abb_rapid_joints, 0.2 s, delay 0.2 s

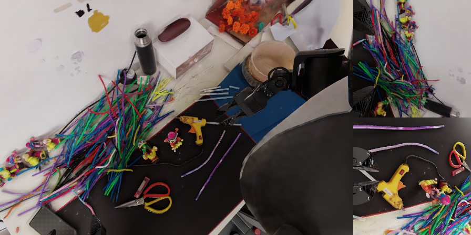R joints 23 -52 32 -145 20 39 39, 209 -60 70, 21 59 -78, 98 -8 21, 17. L joints 33 9 60 -140 0 45 -78, 264 446 223, 73 -31 -61, -39 -92 -1, 92. Camera 159 195 754, 23 -21 -95, -68 -73 0
T_ROB_R: MoveAbsJ [22.6,-51.7,31.7,-144.7,19.5,38.6,39.2], vmax, fine, tool0;
T_ROB_R: g_MoveTo 17.4;
T_ROB_L: MoveAbsJ [33.4,9.0,60.4,-140.3,-0.1,45.3,-77.5], vmax, fine, tool0;
T_ROB_L: g_MoveTo 92.4;

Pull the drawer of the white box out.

T_ROB_R: MoveAbsJ [38.1,-35.5,12.1,-146.7,9.8,42.5,23.5], vmax, fine, tool0;
T_ROB_R: g_MoveTo 22.8;
